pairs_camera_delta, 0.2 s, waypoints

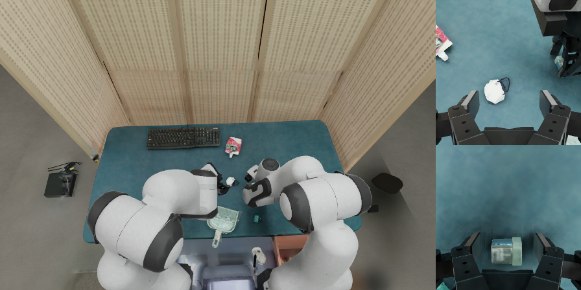R 212 263 1240, -1 56 83, 77 -53 37, 56. L 27 174 1144, 59 9 81, 55 69 -47, 65. Camera 1193, 1 -57 -82

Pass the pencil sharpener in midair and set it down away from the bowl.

R: position x=-1 y=-1 z=-3 rotation rx=-0.2 ry=+0.1 rz=+0.1 grip=-56 | L: position x=+0 y=+0 z=+0 grip=-1
